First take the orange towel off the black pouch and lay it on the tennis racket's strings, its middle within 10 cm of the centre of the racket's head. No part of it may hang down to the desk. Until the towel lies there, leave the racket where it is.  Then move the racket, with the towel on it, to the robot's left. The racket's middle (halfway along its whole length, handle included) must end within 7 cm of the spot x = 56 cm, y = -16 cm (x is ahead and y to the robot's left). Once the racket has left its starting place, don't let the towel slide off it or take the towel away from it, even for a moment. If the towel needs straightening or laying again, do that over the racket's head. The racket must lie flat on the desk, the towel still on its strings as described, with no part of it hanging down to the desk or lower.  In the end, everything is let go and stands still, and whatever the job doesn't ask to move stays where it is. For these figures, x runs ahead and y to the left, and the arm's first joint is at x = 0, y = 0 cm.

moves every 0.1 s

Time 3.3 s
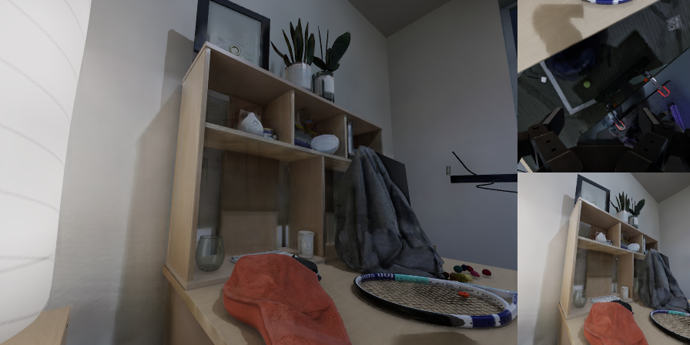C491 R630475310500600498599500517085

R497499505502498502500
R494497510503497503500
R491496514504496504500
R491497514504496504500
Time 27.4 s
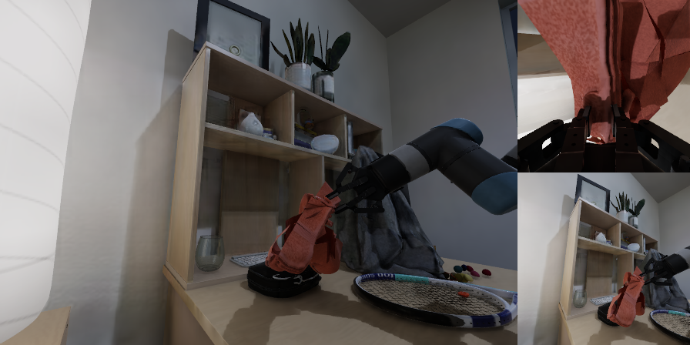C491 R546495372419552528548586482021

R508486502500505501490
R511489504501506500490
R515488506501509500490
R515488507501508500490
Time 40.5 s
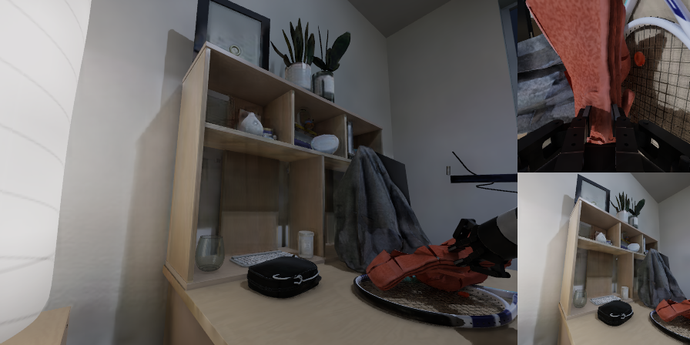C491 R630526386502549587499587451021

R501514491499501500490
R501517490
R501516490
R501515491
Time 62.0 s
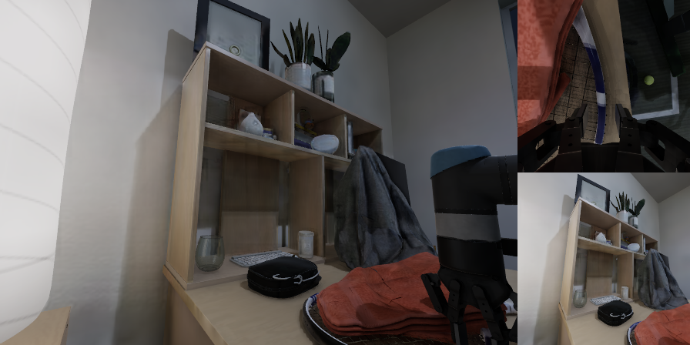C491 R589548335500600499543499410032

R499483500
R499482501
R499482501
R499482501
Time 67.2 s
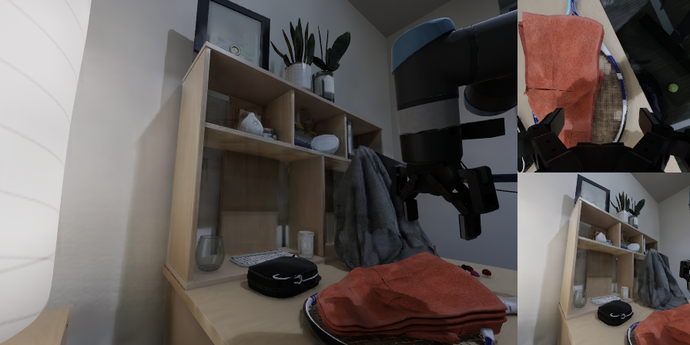C491 R578505336521595524518520404085

done
